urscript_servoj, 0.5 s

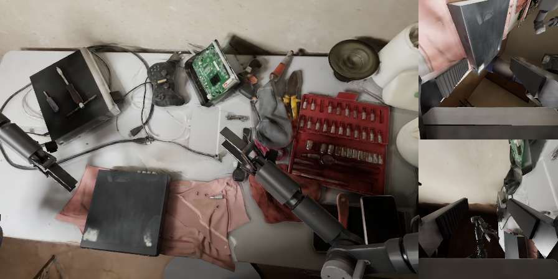R joints -16 78 -51 -97 -59 69 -127, 517 -62 153, 63 78 1, 1 0 -100, 68. L joints -121 -78 92 -73 -78 129 -15, 380 302 103, -52 -72 -46, 1 -55 84, 73. Camera 301 -100 734, 34 12 -93, 10 -99 -9
servoj([-0.2742, 1.3643, -0.8844, -1.7001, -1.0283, 1.1956, -2.2237]) # right
rq_move(22) # right
servoj([-2.1124, -1.3632, 1.6128, -1.2809, -1.3528, 2.2507, -0.2694]) # left
rq_move(5) # left

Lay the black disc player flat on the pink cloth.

rq_move(17) # right
servoj([-2.1366, -1.3629, 1.5741, -1.3170, -1.3775, 2.2978, -0.3263]) # left
rq_move(1) # left
